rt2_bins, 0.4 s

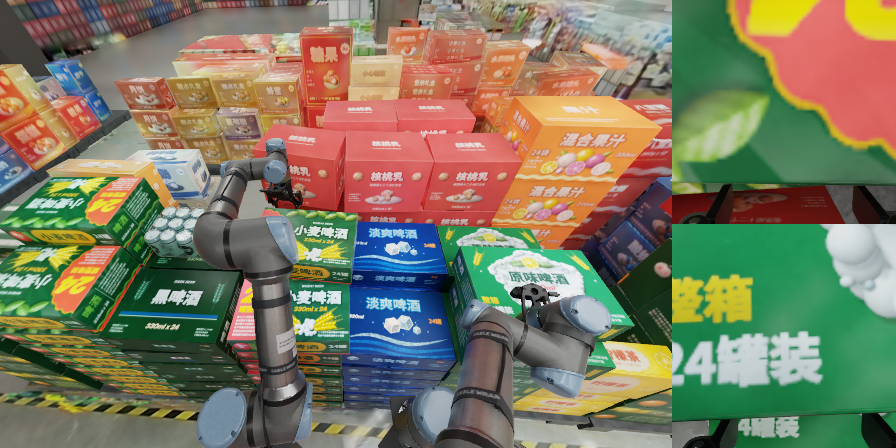R 213 -523 1062, 29 -4 -96, -13 -99 0, 87. L 759 203 1074, -8 1 -100, 12 99 0, 87. Camera -120 -32 1865, 71 2 -71, -1 -100 -3

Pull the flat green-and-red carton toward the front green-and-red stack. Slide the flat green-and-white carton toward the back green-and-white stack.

0 133 128 134 128 128 128 1 128 128 128 128 128 128 2
